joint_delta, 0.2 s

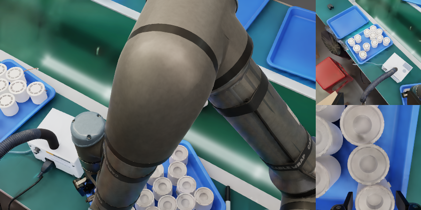R joints -37 -130 -127 -13 90 -139, 380 67 47, 0 1 -100, -21 98 1, 65. L joints -43 -53 -110 -85 71 43, 371 301 627, 47 3 -88, 1 -100 -3, 87. Camera -74 65 1057, 54 -18 -82, -32 -95 0

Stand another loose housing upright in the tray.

R499502501496499500498
